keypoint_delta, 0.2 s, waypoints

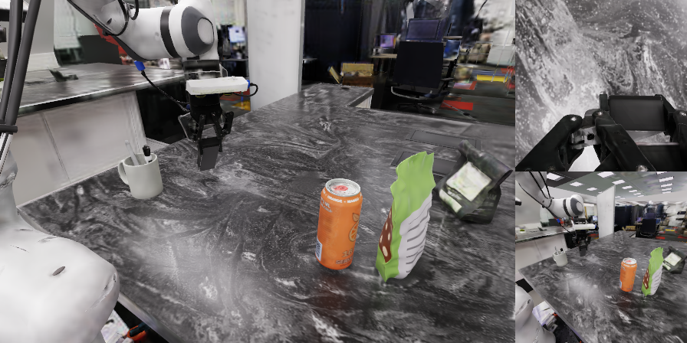R -133 295 697, 4 99 -15, -89 -4 -45, 47. Camera 397, -1 47 88, 100 3 0

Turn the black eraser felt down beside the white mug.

R500515437424496565498500594
